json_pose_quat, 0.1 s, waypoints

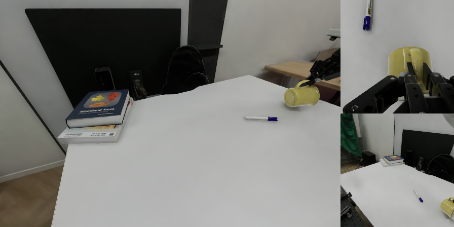R 560 -331 137, 30 49 -82, 86 -51 1, 17. Camera 298 447 377, 75 -33 -58, -42 -91 -2
{"arm": {"position": [0.560, -0.331, 0.137], "rotation": [0.145, -0.828, -0.474, -0.262], "gripper": 0.017}}

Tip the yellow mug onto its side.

{"arm": {"position": [0.575, -0.335, 0.122], "rotation": [0.179, -0.810, -0.466, -0.308], "gripper": 0.000}}
